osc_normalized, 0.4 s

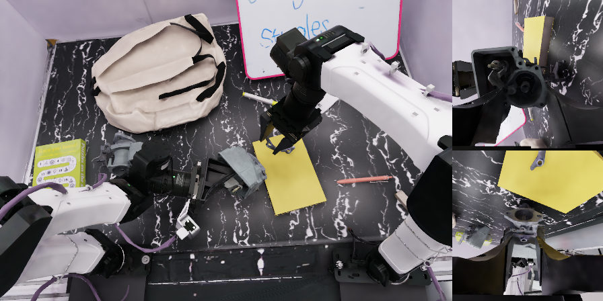R 253 -73 139, -12 19 -97, -73 -69 -4, 37. L 181 30 84, -10 -95 -29, -15 30 -94, 62. Camera 9 -19 717, 36 8 -93, 2 -100 -8

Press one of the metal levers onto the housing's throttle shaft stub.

[0.018, 0.057, 0.034, 0.033, 0.021, 0.045, 1.00, 0.010, 0.001, -0.011, 0.014, 0.002, 0.014, 0.51]
